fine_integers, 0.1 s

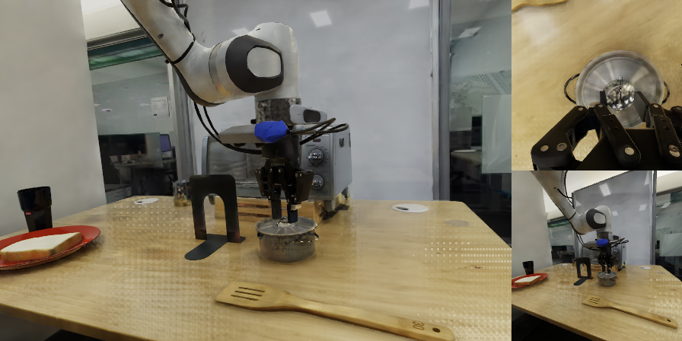R 621 -239 77, -1 0 -100, 39 92 -1, 40. Camera 87 -471 245, 87 47 -13, 47 -88 -7
62056,-23921,7675,-6186,-30704,54,4036

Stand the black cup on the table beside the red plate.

61989,-23298,11318,-6250,-30849,103,4046
